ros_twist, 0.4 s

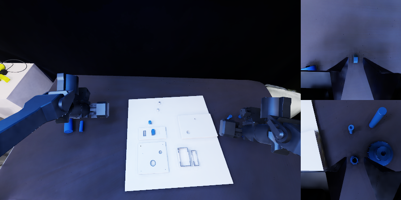R 370 -325 42, 39 -8 -92, -20 -98 0, 35. L 448 289 49, 41 3 -91, 6 -100 0, 29. Camera 186 22 548, 55 2 -84, 1 -100 -1

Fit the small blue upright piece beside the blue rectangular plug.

right_twist: {linear: {x: 0.000, y: 0.000, z: 0.000}, angular: {x: 0.00, y: 0.00, z: 0.00}}
right_gripper: {position: 0.034}
left_twist: {linear: {x: 0.003, y: -0.004, z: -0.047}, angular: {x: 0.00, y: 0.00, z: 0.00}}
left_gripper: {position: 0.029}
